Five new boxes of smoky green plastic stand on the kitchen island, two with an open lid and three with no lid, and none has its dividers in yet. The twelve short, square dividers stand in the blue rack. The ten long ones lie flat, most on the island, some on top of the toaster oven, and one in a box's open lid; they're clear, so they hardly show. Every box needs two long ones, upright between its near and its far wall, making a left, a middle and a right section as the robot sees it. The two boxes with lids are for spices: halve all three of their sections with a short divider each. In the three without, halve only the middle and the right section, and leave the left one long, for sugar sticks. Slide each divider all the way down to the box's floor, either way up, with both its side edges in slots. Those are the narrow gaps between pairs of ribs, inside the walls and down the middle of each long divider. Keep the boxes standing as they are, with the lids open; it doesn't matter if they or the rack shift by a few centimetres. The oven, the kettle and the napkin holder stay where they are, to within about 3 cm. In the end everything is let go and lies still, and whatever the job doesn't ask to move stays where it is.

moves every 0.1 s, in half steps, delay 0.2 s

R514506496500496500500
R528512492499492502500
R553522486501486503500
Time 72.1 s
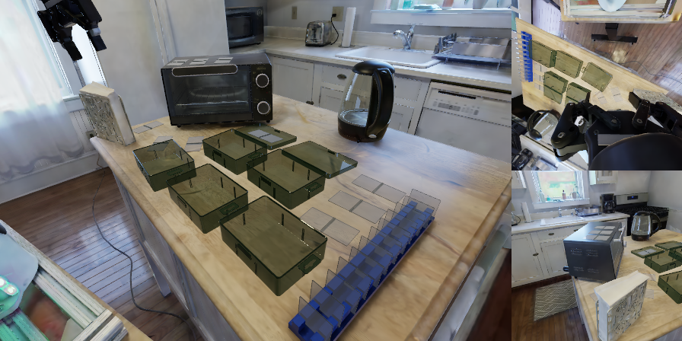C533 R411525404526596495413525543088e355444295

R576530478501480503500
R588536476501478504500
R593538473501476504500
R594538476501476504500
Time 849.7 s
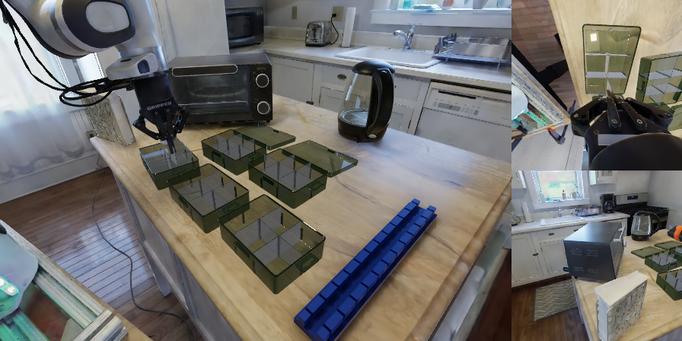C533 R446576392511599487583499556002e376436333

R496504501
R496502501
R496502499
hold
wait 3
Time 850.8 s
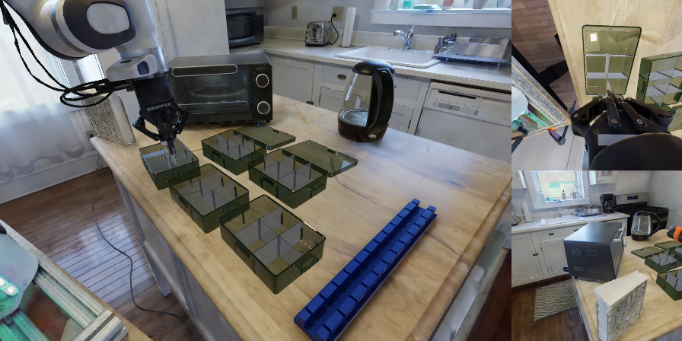C533 R446576392511599487583499555002e376437334

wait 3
R500502500
R498504499501498498498
R498508499
R498508499
R500508500
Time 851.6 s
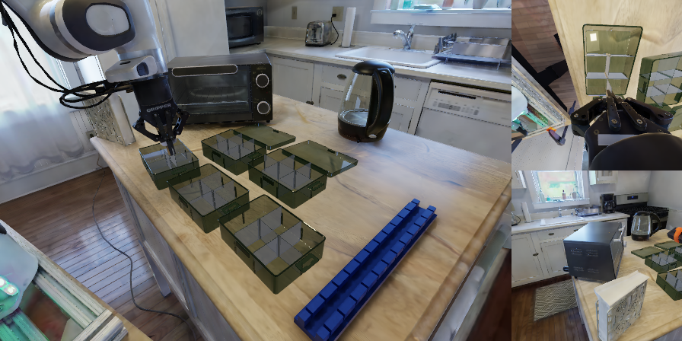C533 R446577392511598487583498556002e376437334

R500508500
R499508502
R499506502
R499504502
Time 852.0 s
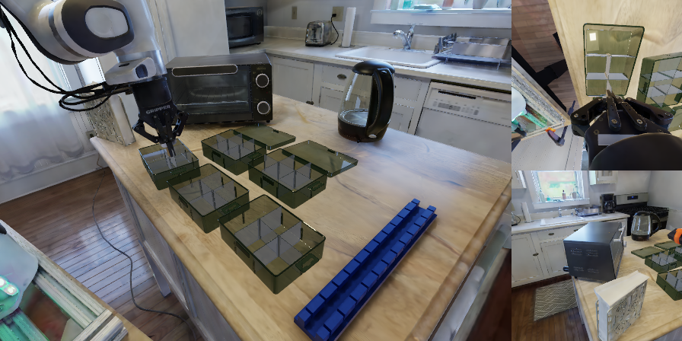C533 R445578392512598487583497556002e377437334

R499504502
hold
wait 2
R501504503
R501504503
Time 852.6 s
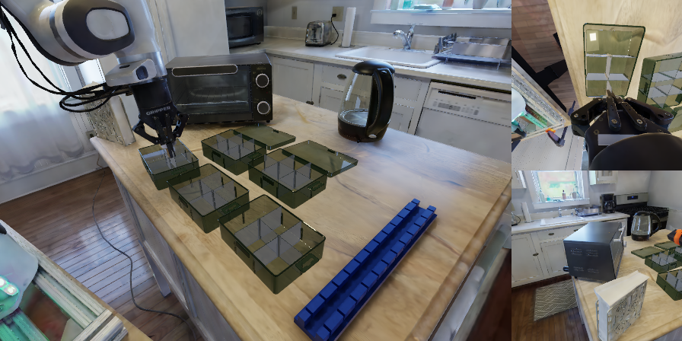C533 R445578392512598487583498556002e377437334

R501504503
hold
hold
hold
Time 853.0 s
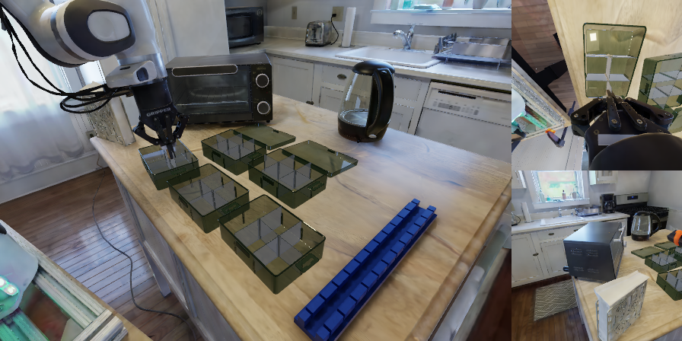C533 R445579392512598487583498556002e378437334

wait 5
R502500501
R500504500
hold
hold
hold
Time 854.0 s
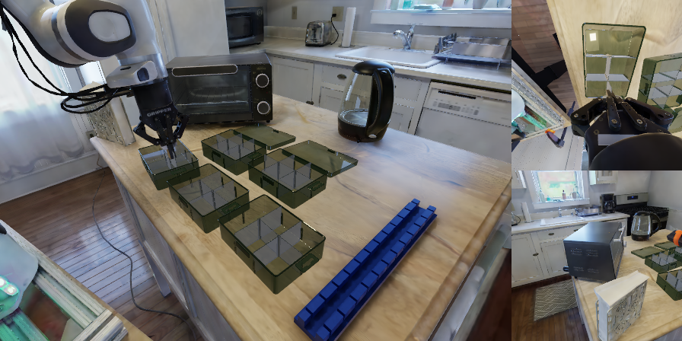C533 R445579392512598487583498556002e379437335

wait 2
R500502500
R500504500
R500506500
R500506500
R500506500
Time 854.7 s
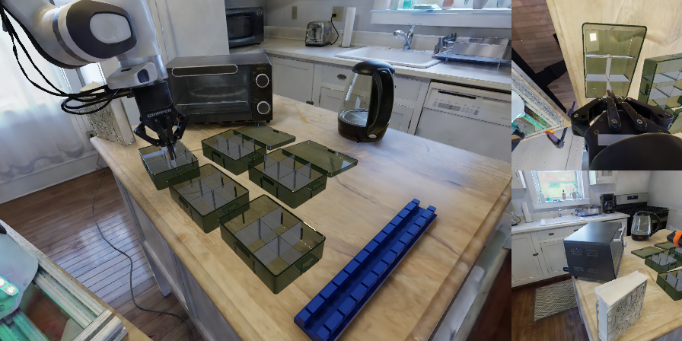C533 R445580392512598487583498556002e379437335

R500506500
R500508500
R500510500
R500510500
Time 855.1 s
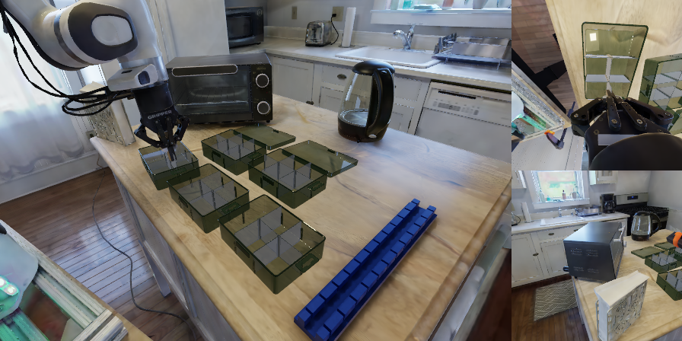C533 R445581392512598487583498556002e380437335

R500510500
R500508500
R500508500
R500504500
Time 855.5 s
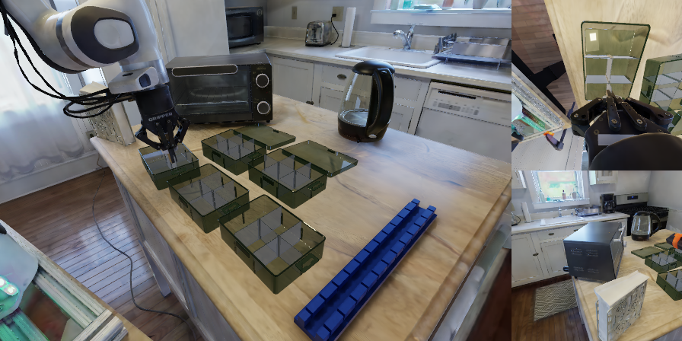C533 R446582392512598487583498556002e382437336

hold
hold
hold
hold
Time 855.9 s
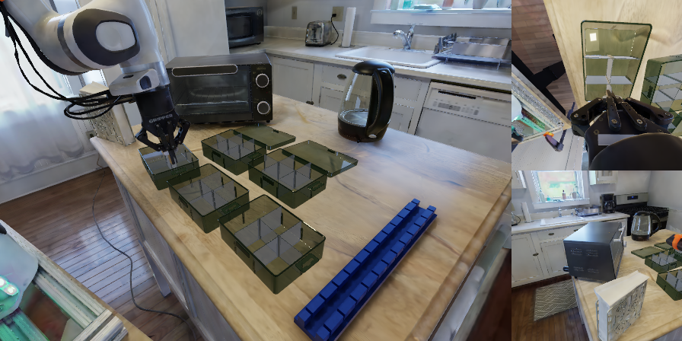C533 R445583392511598487583498556002e383437336

R500504500
R500510500
R500516500
R498520499
R498522499
R498522499
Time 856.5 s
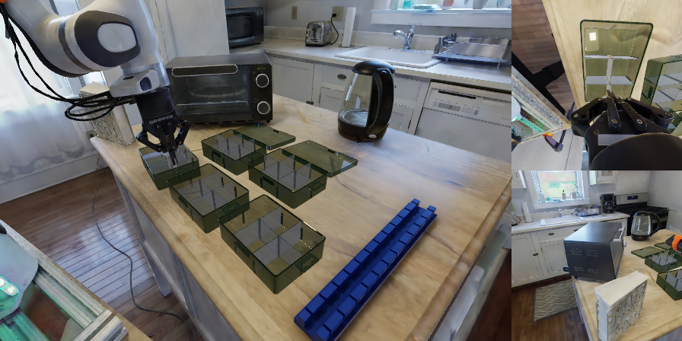C533 R446584392512598487583497556002e384437336

R498518499
R498514499
R498508499501500503520
R500504500499500502520
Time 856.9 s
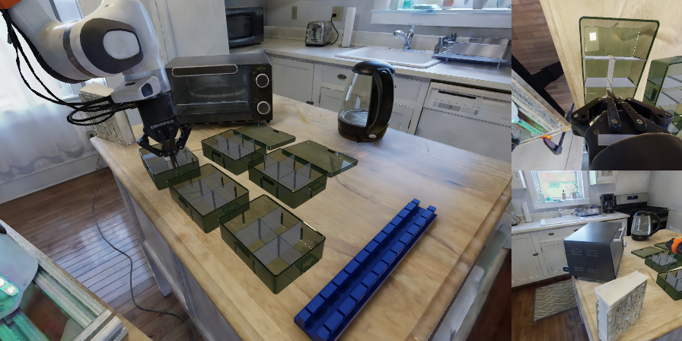C533 R446587392512598487583498556002e387438337

R500500500500500500517
R500500500500500500508
hold
hold
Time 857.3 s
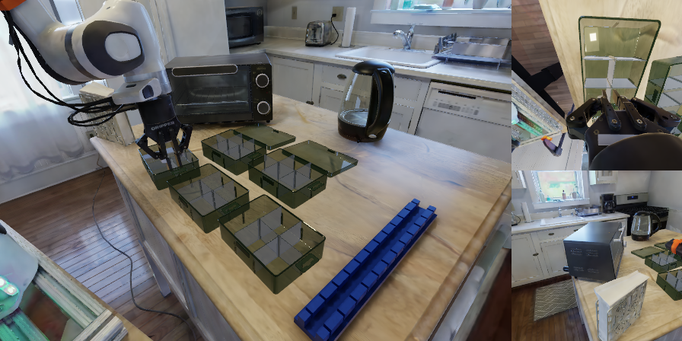C533 R446587392511599487583498556022e387438337

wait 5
R498490499
R498478499
R498446499
R498414499
R497378497498498499510
R496352494499496497510
R494338494499496497517
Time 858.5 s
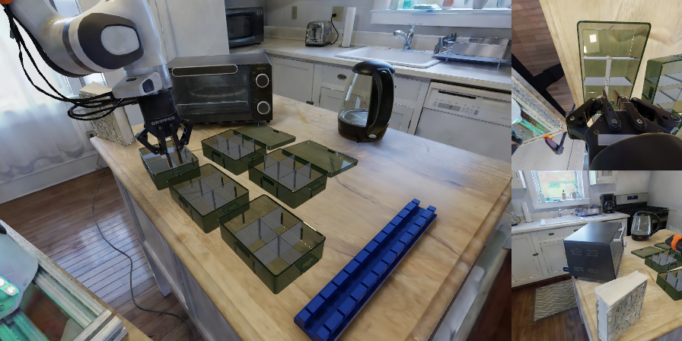C533 R446581393510599487584499554024e381437335

R490332491500496500510
R486334491502496501517
R483336494503496503510
R480348496503496503517
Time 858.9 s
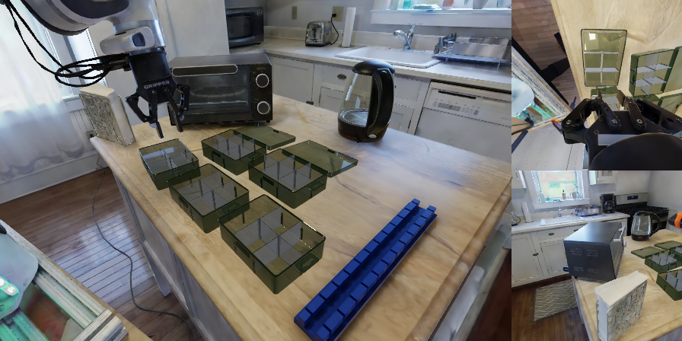C533 R448558393513598485584497555043e365437328

R480356498504496506508
R479402501504496508507
R479442501506496508500
R478476503505494510500
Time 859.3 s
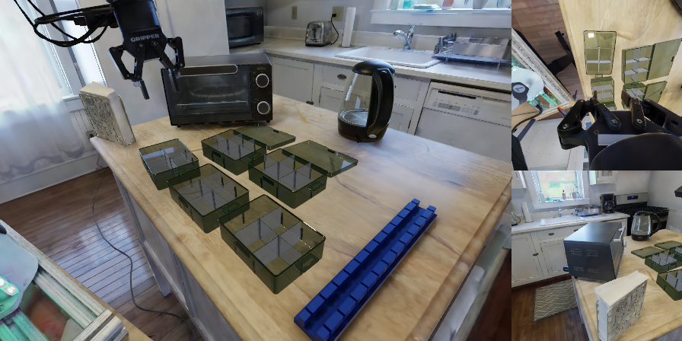C533 R448538392515598485584496554060e355439323

R478492503505494510500
R478494503505496510500
R478494503505496510500
R484494503504496508500
